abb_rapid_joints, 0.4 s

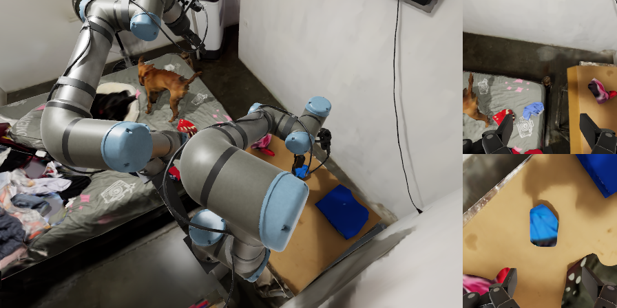R joints -72 -91 -119 -60 91 63, 465 -224 130, 0 0 -100, -71 -70 0, 87. L joints -46 -53 -110 -85 71 40, 376 294 423, 49 0 -87, -1 -100 0, 87. Camera -80 -450 939, 36 43 -83, 77 -64 1
T_ROB_R: MoveAbsJ [-71.8,-91.3,-118.9,-59.7,91.4,63.4], vmax, fine, tool0;
T_ROB_R: g_MoveTo 87.0;
T_ROB_L: MoveAbsJ [-46.2,-53.5,-110.4,-84.7,71.4,40.5], vmax, fine, tool0;
T_ROB_L: g_MoveTo 87.3;

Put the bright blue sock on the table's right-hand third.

T_ROB_R: MoveAbsJ [-74.5,-95.8,-118.1,-56.2,91.4,60.7], vmax, fine, tool0;
